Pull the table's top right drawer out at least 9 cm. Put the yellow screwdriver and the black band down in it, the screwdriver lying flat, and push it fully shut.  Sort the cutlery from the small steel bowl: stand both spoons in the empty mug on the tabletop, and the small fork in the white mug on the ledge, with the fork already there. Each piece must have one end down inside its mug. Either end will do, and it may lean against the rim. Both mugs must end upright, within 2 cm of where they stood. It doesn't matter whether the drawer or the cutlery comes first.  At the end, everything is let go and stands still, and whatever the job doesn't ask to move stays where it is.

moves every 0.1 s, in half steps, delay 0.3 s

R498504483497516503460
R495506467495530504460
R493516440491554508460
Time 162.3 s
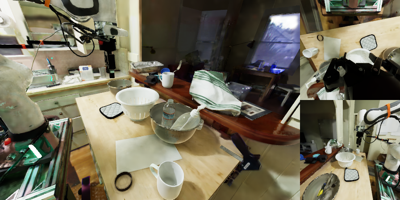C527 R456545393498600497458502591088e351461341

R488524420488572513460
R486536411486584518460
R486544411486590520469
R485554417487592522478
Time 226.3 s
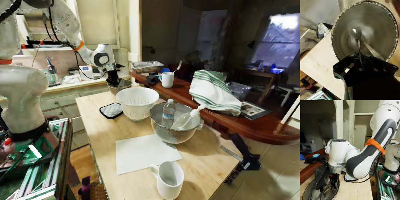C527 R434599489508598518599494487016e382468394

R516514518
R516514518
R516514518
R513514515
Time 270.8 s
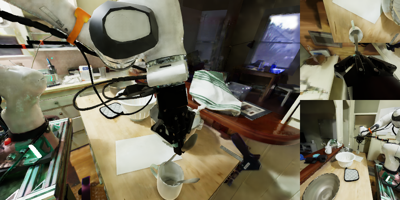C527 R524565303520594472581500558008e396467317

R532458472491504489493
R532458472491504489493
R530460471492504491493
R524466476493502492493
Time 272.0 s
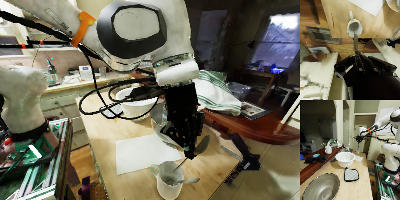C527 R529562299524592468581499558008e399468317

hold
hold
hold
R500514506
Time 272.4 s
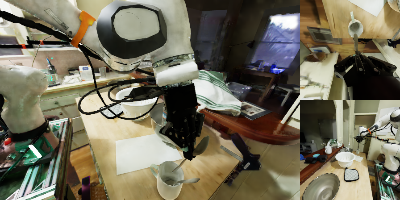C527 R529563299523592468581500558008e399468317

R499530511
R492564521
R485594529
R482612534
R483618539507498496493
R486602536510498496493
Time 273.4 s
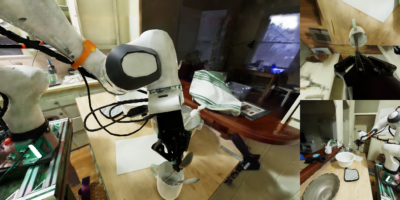C527 R524581303521591465582503557008e403471316

R505522517507496496493
R505514514507496496493
R503512513506498495493
R503512513507498496493
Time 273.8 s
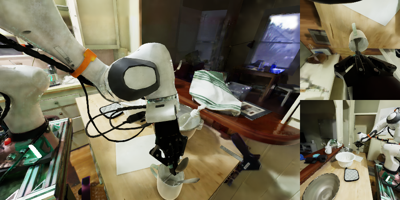C527 R524587304520591465582503557008e405473314

R503512513507498496493
R502512511506498498493
R499510508
R498506504
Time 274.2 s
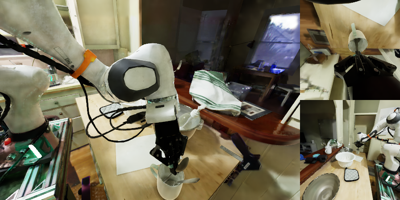C527 R524587305522592466582502557008e405473314

hold
hold
hold
hold
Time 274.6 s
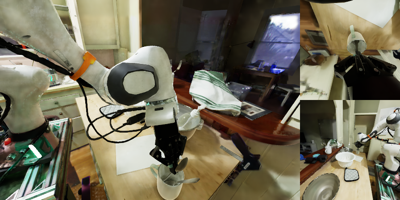C527 R524589306522592468581500558008e405473313

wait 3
R500498500500500500538
R500496500500500500538
R500496500500500500536
R500496500500500500527
R498498501500500500518
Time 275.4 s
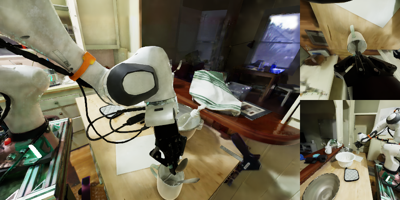C527 R524589306523592468582500558014e405474313

R498498501500500500510
hold
hold
R489492512498500501525
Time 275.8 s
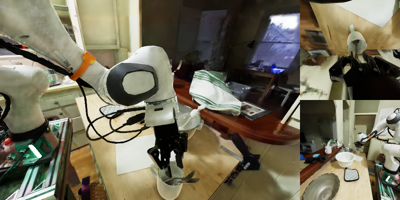C527 R524589306523592468582500558045e405473313

R483482523498500501524
R468456539498500501523
R456430550498502501513
R453400541497502503505
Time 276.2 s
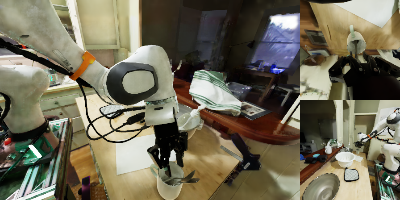C527 R524588307523592469581499558052e404473313

R457380527493500504500
R466384506491500505500
R471398494491500508500
R476424491494500508500
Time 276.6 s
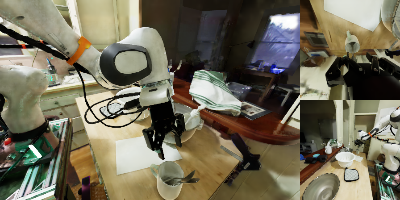C527 R521577315525593472581496558070e398468318

R483440493498500507500
R490460495501500507500
R493476498504500507500
R493488501505500506500
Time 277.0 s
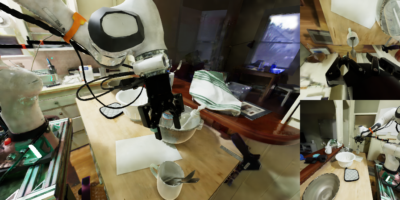C527 R519561316525591467581498558070e390462327

R493492504505498506500
R493494504505498506500
R493494504505498506500
R495494504504500505500
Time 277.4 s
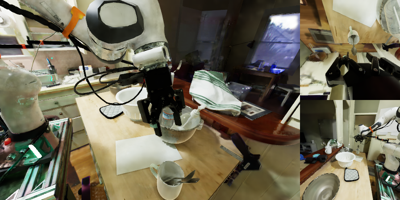C527 R518558315525591466582499557070e389462327

R498494504
R500498503
hold
hold
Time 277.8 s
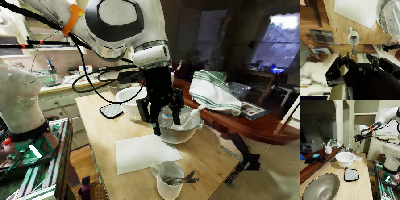C527 R517558315523592467582500558070e388462326

hold
hold
hold
hold
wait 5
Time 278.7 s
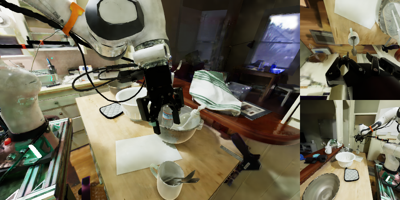C527 R517557316523592468581500558070e388462326

hold
hold
hold
hold
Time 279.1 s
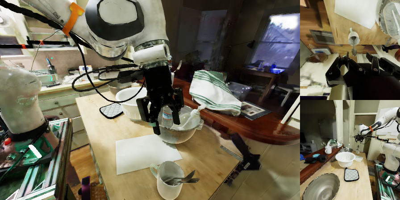C527 R517557315522592468581500558070e388462326

done
